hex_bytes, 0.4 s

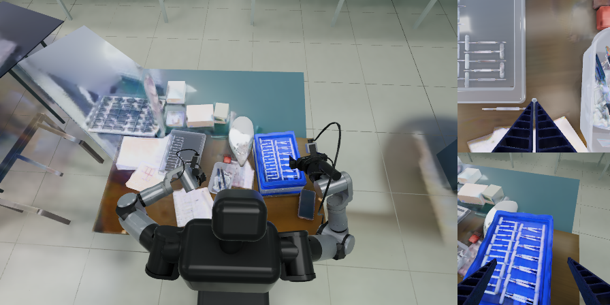R 320 1063 542, -20 57 80, 97 0 24, 103. L -193 1322 538, 5 90 43, 99 2 -15, 5. Camera 1381, -1 89 46, 100 1 0

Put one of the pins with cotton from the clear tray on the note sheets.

800800800800800800000397A3475180480F7F2FFF
